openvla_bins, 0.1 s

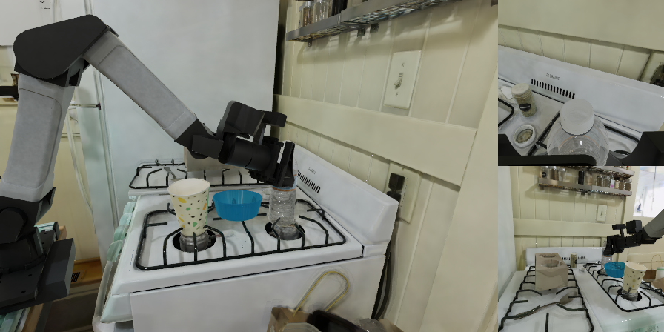R 82 38 641, 72 15 67, 64 23 -74, 52. Camera 367, 4 -95 -31

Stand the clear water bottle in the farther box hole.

127 115 125 128 125 128 157
